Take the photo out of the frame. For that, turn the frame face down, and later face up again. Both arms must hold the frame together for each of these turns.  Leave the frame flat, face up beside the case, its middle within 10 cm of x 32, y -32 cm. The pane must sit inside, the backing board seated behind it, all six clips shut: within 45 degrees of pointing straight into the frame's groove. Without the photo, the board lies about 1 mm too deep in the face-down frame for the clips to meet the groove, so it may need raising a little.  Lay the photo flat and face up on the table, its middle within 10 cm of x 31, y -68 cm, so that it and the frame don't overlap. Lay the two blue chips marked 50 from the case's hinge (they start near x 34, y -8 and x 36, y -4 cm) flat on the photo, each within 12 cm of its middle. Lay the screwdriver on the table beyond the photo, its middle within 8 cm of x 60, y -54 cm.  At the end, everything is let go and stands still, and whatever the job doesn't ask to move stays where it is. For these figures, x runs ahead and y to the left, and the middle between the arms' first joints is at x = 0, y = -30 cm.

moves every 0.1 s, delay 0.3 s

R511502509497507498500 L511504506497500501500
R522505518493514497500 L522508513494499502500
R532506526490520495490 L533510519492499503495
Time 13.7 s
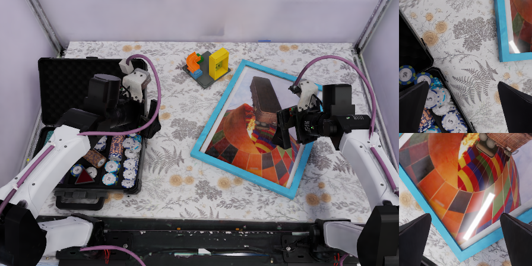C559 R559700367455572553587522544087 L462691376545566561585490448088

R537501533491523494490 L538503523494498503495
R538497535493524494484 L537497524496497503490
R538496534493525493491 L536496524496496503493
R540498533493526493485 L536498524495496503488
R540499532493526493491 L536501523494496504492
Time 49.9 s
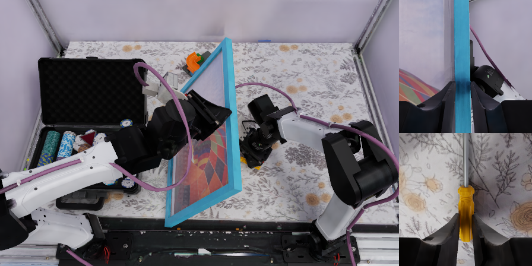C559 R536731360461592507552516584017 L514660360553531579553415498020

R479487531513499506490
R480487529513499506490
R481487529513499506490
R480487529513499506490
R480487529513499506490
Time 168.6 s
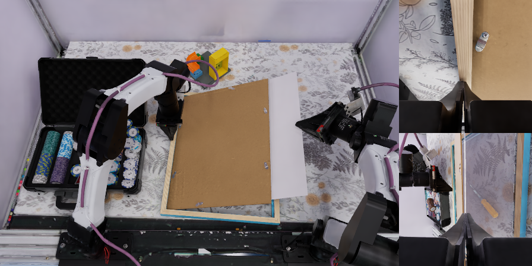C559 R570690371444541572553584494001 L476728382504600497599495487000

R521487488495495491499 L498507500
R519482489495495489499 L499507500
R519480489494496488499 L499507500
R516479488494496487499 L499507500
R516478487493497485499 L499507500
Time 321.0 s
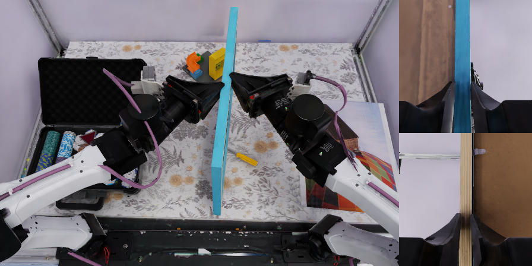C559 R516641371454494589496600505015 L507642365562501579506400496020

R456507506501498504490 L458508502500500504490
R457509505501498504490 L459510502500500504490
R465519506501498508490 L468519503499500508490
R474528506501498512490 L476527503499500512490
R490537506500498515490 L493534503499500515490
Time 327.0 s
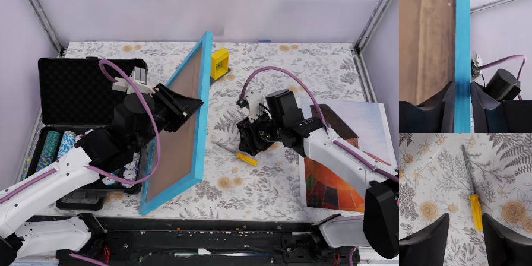C559 R530710365444574539568513573043 L497660367553526581548412496020

R517514499502497486500
R518516499501499486500
R519518499500500487500
R518519498500500487500
R518520498500500487500
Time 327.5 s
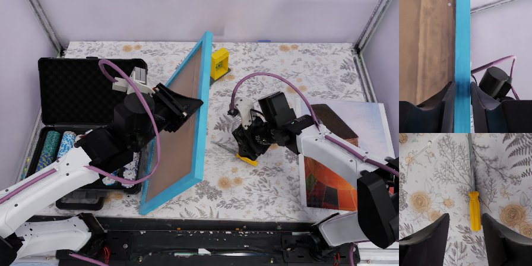C559 R530713364446577534560507580043 L497660367553526581548412496020

R518518498501501488500
R518516499501502488500
R519513499501502489500
R518511501501503489500
R519511501501503489500
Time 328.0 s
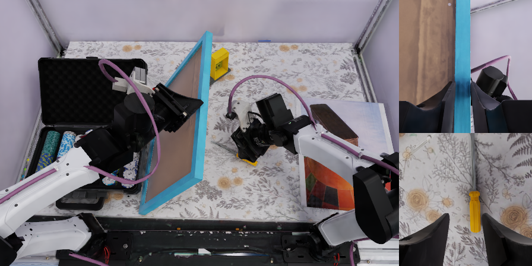C559 R530716363446578532558507581043 L497660367553526581548412496020

R519511501501503489500
R518511500500503489500
R516510499499503491500
R513508498499503493500
R509505498499502495500
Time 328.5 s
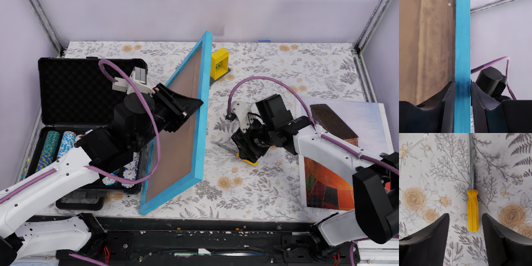C559 R531716364449579533558503582043 L497660367553526581548412496020

R505503499499502497500
hold
hold
R498498501
R498498501
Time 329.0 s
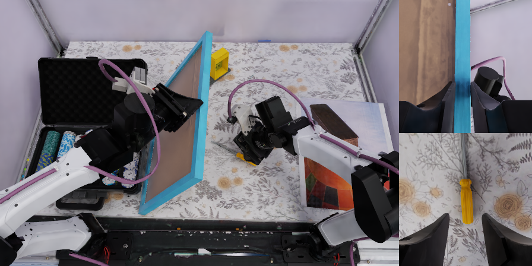C559 R535719363456583533560500580043 L497660367553526581548412497020

R498498501
R498498501
R498498501
R498498501
R498498501
R498498501
R497505502501498502500
R497511502501497502500
R496515503501496502500
R497513502501497502500
R498512502502496502500
R499509502503496502500
R499511502503496502500
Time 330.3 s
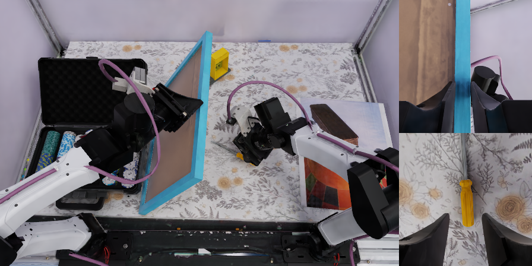C559 R534722363455584531559502581043 L497660367553526581548412497020

R499512501502496501500
R499512502502496501500
R500511502502496501500
R500508502503497502500
R500505501502497502500
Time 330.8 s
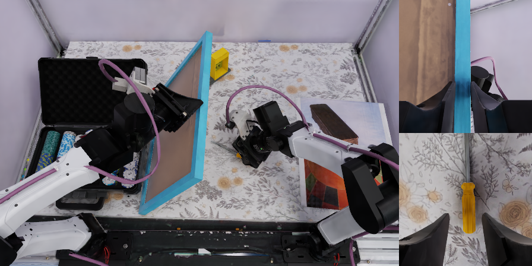C559 R534726363454583530557502582043 L497660367553526581548412497020

R501503502502498501500
R501502502
R501502502
R501501502
R501502502
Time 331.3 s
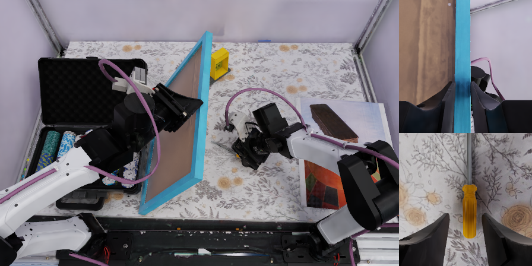C559 R534727363453583530555501583043 L497660367553526581548412497020

R501502500
hold
hold
hold
hold
